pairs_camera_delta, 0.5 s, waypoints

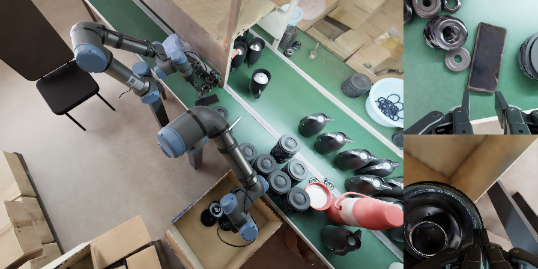R 158 353 1136, -12 -14 98, -98 -17 -14, 3. L -40 -319 1379, 29 33 90, 55 71 -44, 30. Camera 1361, 0 -35 -94

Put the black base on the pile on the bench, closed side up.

R: position x=+47 y=-159 z=-51 rotation rx=+17.8 ry=-15.4 rz=-21.2 grip=-3 | L: position x=+100 y=+54 z=-117 rotation rx=+2.8 ry=+34.2 rz=+3.9 grip=+1
